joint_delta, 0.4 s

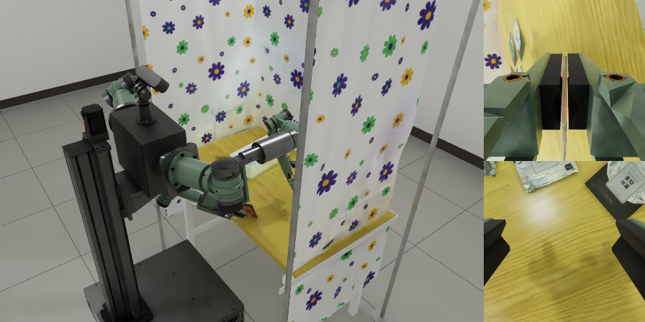R joints 1 76 -2 -78 74 83 105, 532 -160 121, 31 -14 -94, -41 -91 1, 68. L joints 52 112 12 -89 23 96 -4, 272 -133 53, 75 -42 -51, -45 25 -86, 4. Camera -550 -1271 1293, 48 67 -56, 81 -59 0

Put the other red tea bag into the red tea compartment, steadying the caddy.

R500500500500500500500502 L433440363453393481565496
